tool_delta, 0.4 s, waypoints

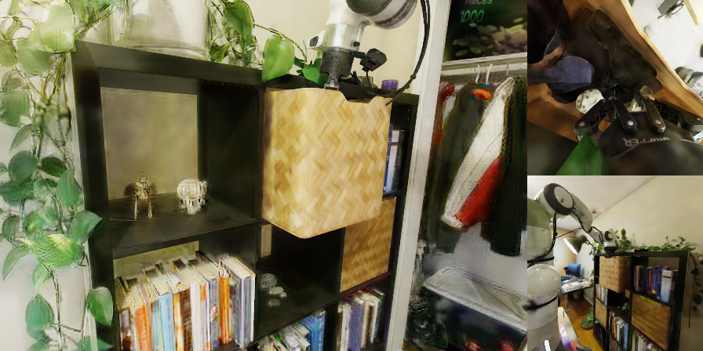R 151 1 722, -12 99 9, -20 7 -98, 40. Camera 257, 1 19 98, 100 -3 0

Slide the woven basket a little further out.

R486498531496497487501
